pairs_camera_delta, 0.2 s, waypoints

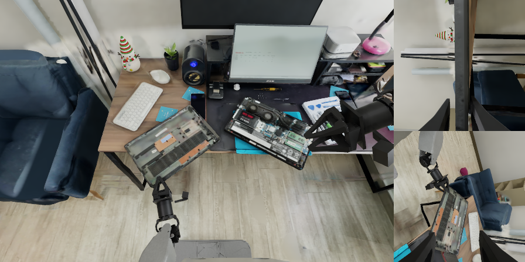R 269 23 454, -84 43 32, -54 -66 -52, 45. L -153 202 805, -25 -86 45, 0 46 89, 21. Camera 795, 0 -51 -86

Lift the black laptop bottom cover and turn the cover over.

R: position x=+0 y=+0 z=+0 rotation rx=+0.0 ry=+0.0 rz=+0.2 grip=+1 | L: position x=+3 y=-1 z=+0 rotation rx=+0.4 ry=-0.3 rz=-0.1 grip=-21
